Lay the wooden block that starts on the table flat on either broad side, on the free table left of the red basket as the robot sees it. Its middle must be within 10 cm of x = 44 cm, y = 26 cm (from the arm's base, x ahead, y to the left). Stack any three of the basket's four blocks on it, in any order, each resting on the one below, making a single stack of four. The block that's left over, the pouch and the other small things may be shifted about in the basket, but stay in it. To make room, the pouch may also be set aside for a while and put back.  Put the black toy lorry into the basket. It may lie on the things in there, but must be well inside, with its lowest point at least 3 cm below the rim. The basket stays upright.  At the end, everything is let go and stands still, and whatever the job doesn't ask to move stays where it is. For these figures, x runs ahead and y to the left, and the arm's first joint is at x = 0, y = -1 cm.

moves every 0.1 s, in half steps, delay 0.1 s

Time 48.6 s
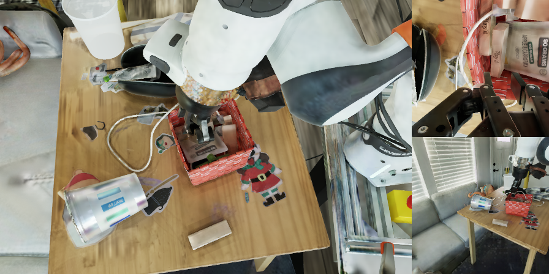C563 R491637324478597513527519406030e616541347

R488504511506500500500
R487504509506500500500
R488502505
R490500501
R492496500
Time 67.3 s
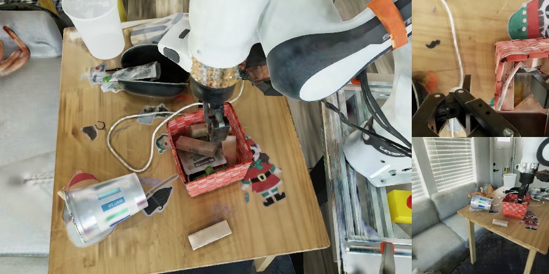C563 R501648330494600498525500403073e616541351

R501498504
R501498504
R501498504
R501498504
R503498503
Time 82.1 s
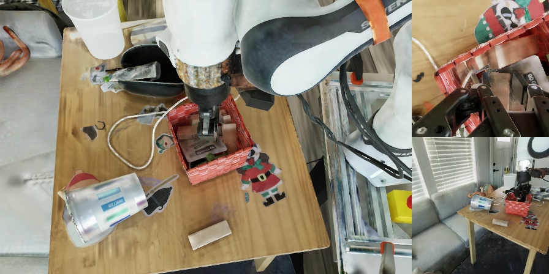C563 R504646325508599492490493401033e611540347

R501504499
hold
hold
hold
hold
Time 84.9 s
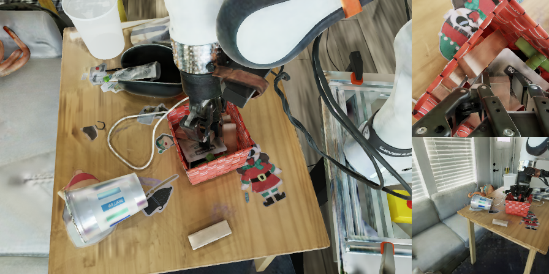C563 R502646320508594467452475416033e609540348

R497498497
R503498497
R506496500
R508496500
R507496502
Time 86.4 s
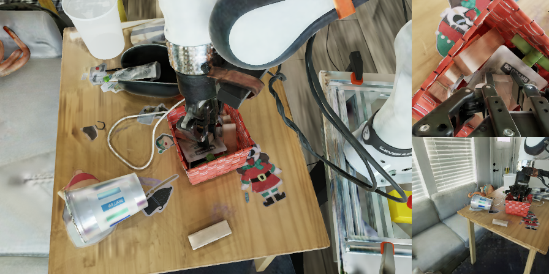C563 R501646319508594467451475416025e608540347

hold
R503504500
R503504503
R501504501
R500504503
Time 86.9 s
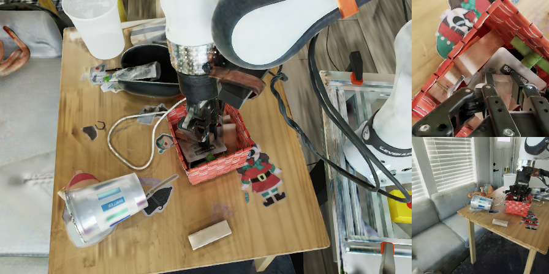C563 R502646319509594467452475416025e608540348

R497502503
R497502503
R497502503
hold
hold
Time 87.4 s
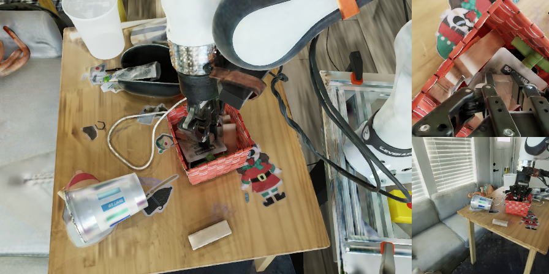C563 R502646319508594467452475416025e608540348

hold
hold
hold
hold
R502494496
R503490492
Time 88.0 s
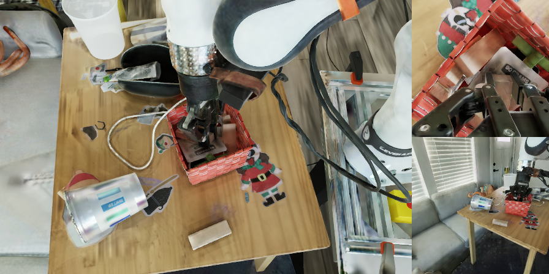C563 R502646319508594468451475416025e609540348

R508478488
R512470486
R515458487
R519448485
R522432486
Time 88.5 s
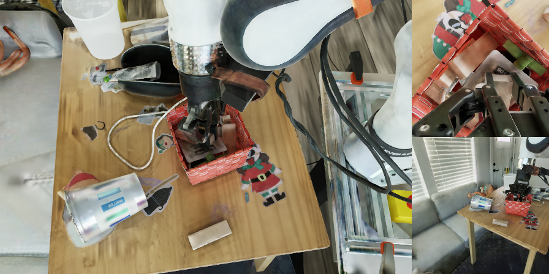C563 R502642317506595468451475416025e612540348

R519418485
R515406487
R512400486
R508426490
R506454495499498496490
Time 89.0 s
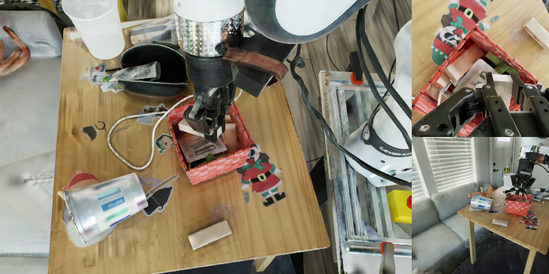C563 R505628314505595468451474417025e618541349

R504480499499496493490
R503492500499496493490
R503494500499496493490
R500494500499498493490
R497496500
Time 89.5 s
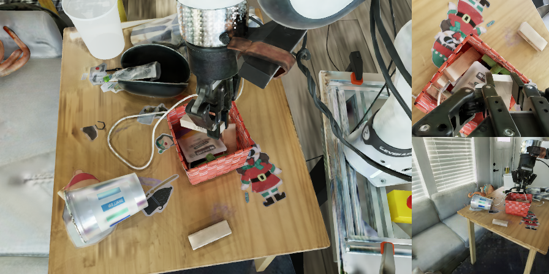C563 R506625314507594468452475416025e619541350

R494498500
R493500501
R494502500
hold
hold
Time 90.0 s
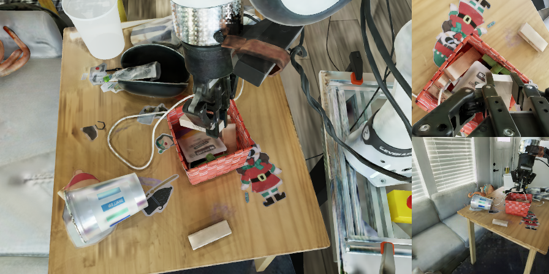C563 R505625314509594468451476416025e617541349

hold
R503498497
R503498497
R503498497
R503498497
R503498497
R503498497
R503498497
R503498497
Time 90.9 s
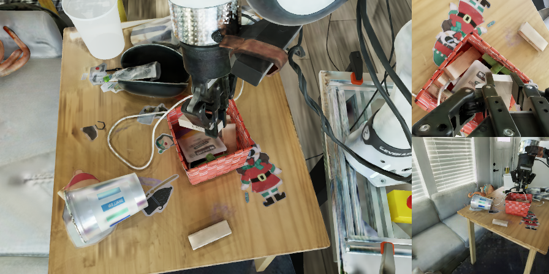C563 R505625314509594468451476416025e617541349

R503498497
R504498499
hold
hold
hold
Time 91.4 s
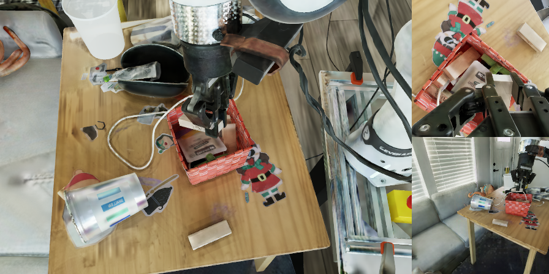C563 R505625314508594467451475416025e617541349

hold
R501504499
R501504499
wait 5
R504498475508512503490
R510496451517526504490
R512496430525538504490
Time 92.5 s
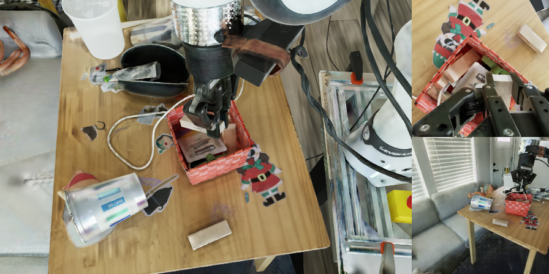C563 R506625312508594468448476418025e618541349

R514496420532544506490
R510502424535546506490
R504508429536548508490
R495516432535548509490
R487522431534548507490
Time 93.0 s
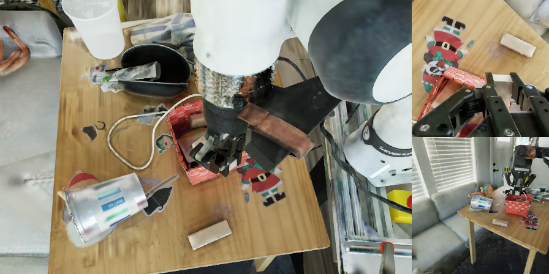C563 R510624295500599484428489431025e621541345

R481526431534548507490
R473530428534548505490
R465538429532548506490
R461544430531546504490
R462560440524534503490
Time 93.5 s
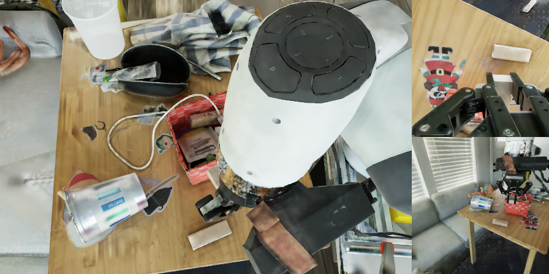C563 R512629281495600504412497453025e617540339

R463568453514520501490
R465562467508510500490
R466556477504506502490
R470546484503504503490
R474540486
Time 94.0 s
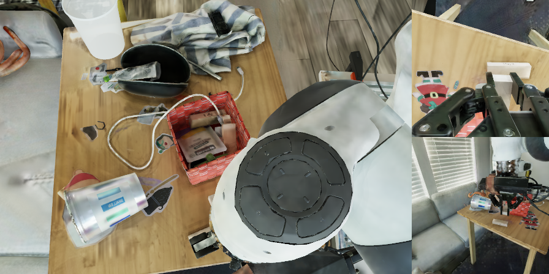C563 R511640274496599509409500459025e607540335

R478536490
R481534493
R482532495
R482530495
R482528495
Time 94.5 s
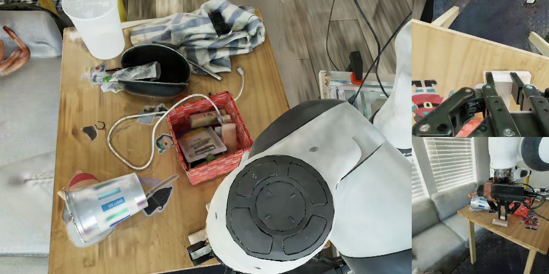C563 R510645272496600509409500460025e604541333

R482528495
R483524496
R483518499
R483514499
R483510499
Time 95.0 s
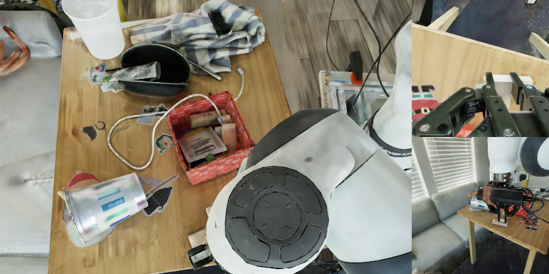C563 R510647272496600509408501460025e603541333

R483510499
R483510499
R486510499
R489508499
R493504498
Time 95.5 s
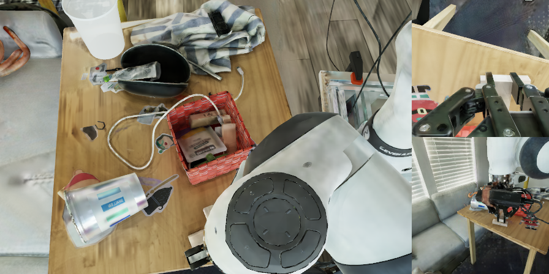C563 R509648272495599510408499460025e602541332

R496498498
R497496497
R497494497
R499494499
hold
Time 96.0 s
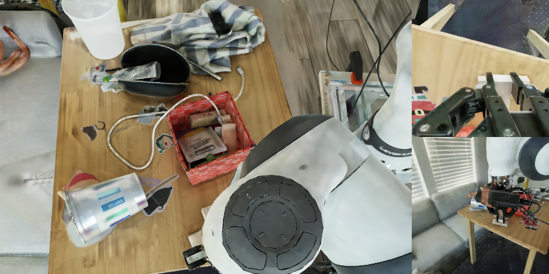C563 R508648272494599510408499460025e601541332

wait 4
R497510500
R492516497
R488522495
R488520495
R486520494
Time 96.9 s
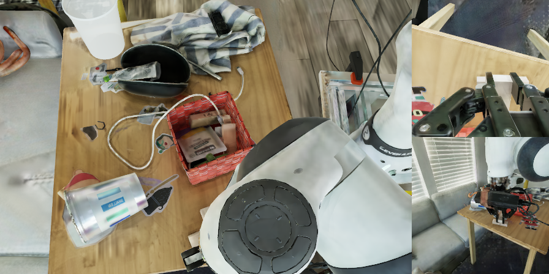C563 R507650272495599511408500460025e600541332

R489520494
R490518492
R492518494
R493520495
R493516495
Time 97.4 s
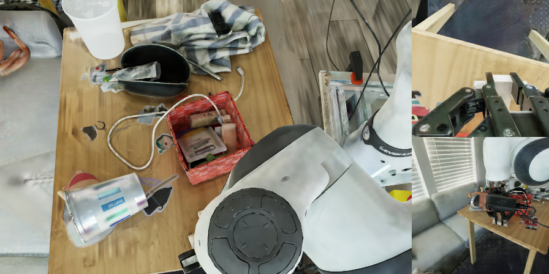C563 R506653271496599511408501460025e597542331

R496512496
R497508497
R497506497
R497504497
R497504497
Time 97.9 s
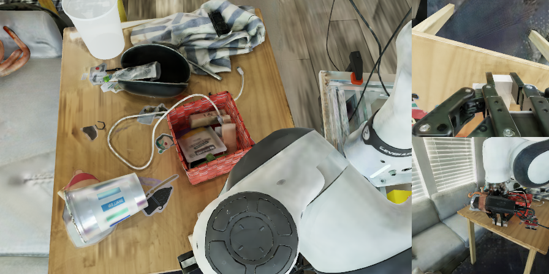C563 R506654271496599511408500460025e596542331

R499504499
R500506500
R501504501
R503504503
R503502503
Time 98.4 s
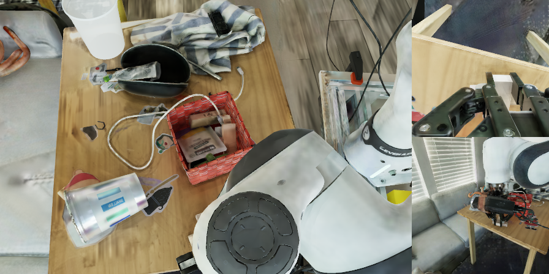C563 R506654271495599510408499460025e596542331

hold
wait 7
R503500503501500499514
R503500503501500499512
R503500503501500499512
R501498501500500500505
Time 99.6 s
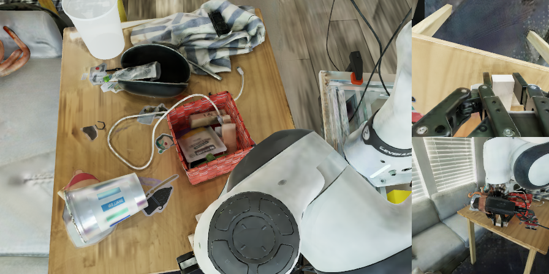C563 R506655271495599511408500460037e596542331

R499494499
R497492497
R497492497
R497494497
R497496497
R497498497
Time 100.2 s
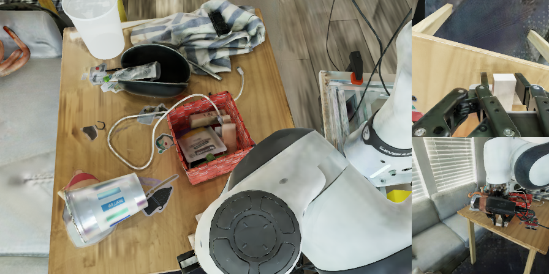C563 R506655271495599511408499460037e596542331

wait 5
R500478494
R502458493
R506438495
R511424501
R519402524488502492500
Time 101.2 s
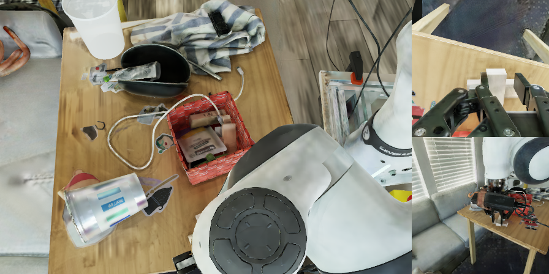C563 R504648270493599511408498461037e600541332

R525386542478502488500
R529386574468502486500
R529394595467502487500
R533426602471502489500
R541460603478500490500
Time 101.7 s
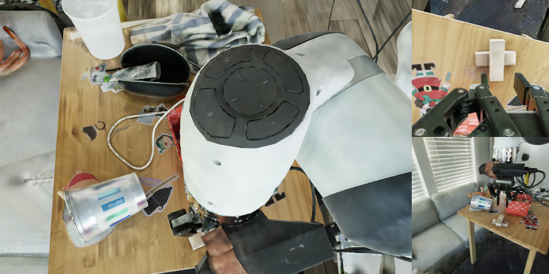C563 R505628282498600496407497464037e611540337

R545486592482498492500
R546502587485498492500
R546508587485498492500
R546510590483498493500
R539508564486498494500
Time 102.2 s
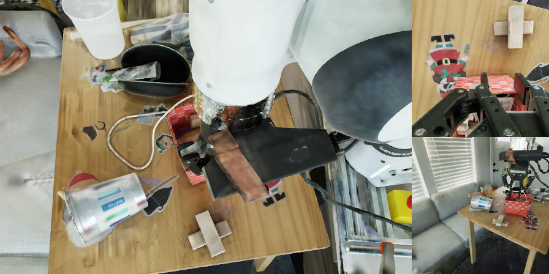C563 R509626300500599489406497465037e622541342

R539506564485498495500
R538506563485498495500
R538506566485498495500
R535506560485498495500
R530508548488498495500
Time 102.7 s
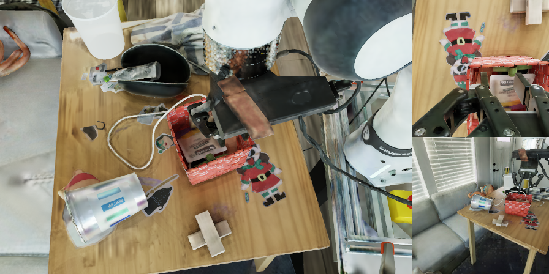C563 R512626314502599484406496466037e627542344

R524512535490498495500
R518514526490498495500
R517514522492498497500
R515514519492498497500
R513512518493498498500
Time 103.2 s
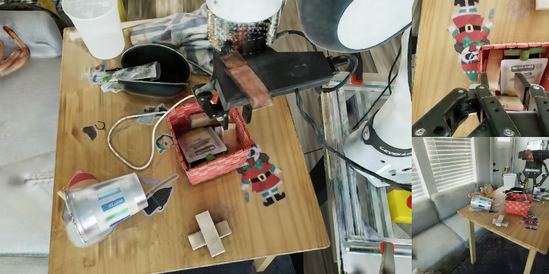C563 R513628320503598482406496467037e629542345

R512510516493498498500
R512510516493498498500
R512510516493496498500
R512510511493496498500
R511508506496498498500
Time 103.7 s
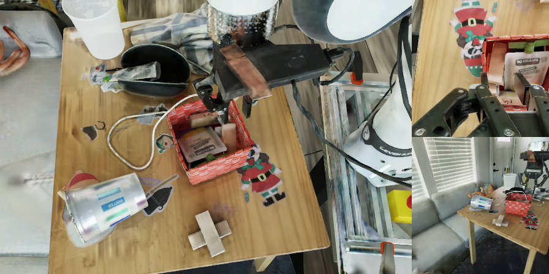C563 R513629323503598481406496466037e629542345

R511506501
R510506499
R510506499
R510506499
R510504499
R507502499
R504500499
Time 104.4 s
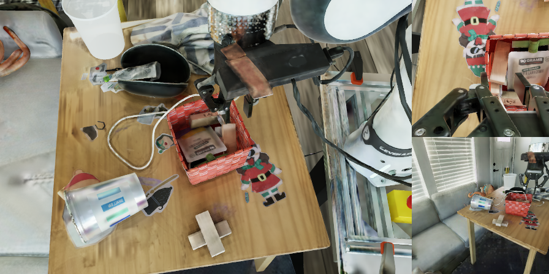C563 R514630324504598481406497466037e629543345

R503498497
hold
hold
hold
hold
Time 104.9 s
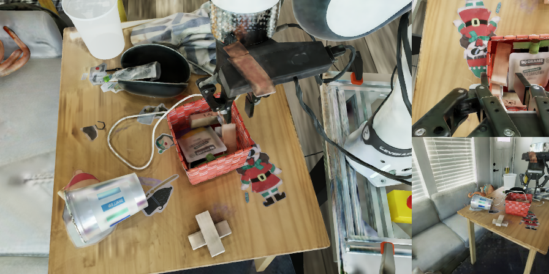C563 R515630323504598479406496466037e631543345

hold
R513510494
R525518486
R538526479
R542528475
R534536475
R522542477
R512550481500504506500
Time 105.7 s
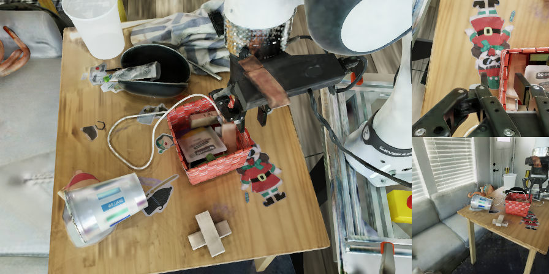C563 R521635321506598479406498465037e634544345

R507552483501504504500
R502550487
R498546489
R495542488
R495542488
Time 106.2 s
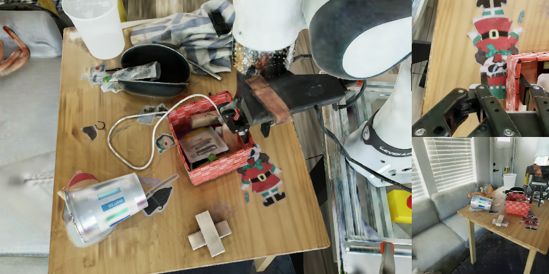C563 R524644320505598478406497467037e635544345

R493536490
R492532488
R491524490
R491518490
R491514490
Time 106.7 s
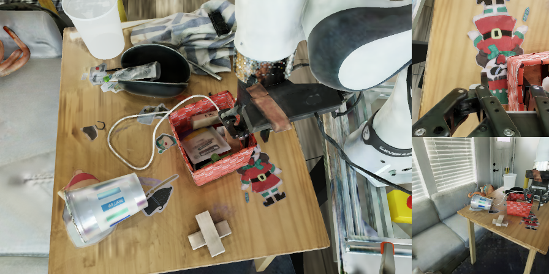C563 R524647320504598478406497467037e634544345

R489512491
R489510494
R487506498
R486502505
R484498509
R482494513
R482490519
R480488523
R479486524
R479486524
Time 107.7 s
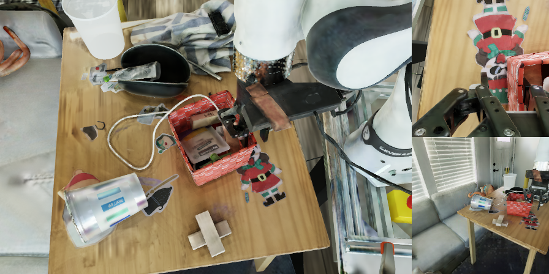C563 R523647321504597478406496467037e634544345

R480486523
R483494520
R486500518
R488500516
R488500516
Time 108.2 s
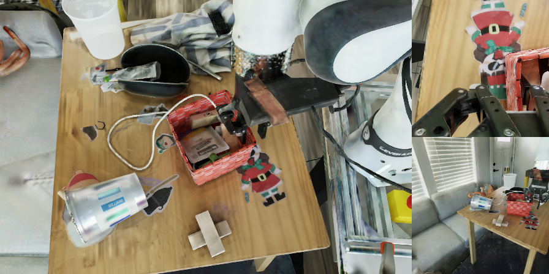C563 R523647321503597477406496467037e634544345

R488500516
R488500516
R488500516
R486500515
R489500512
R491500508
R496500504
hold
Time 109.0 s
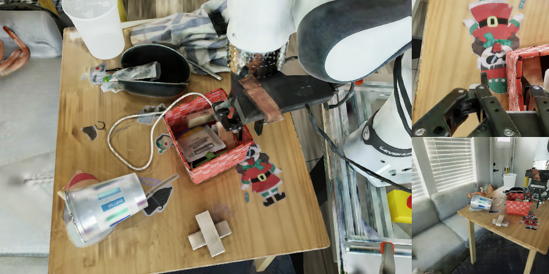C563 R521647324504598479406496467037e632543345

hold
R504498499
R504498499
R504498499
R504498499
R504498499
R504498499
R504498499
R504498499
R504498499
R504498499
R504498499
R504498499
R504498499
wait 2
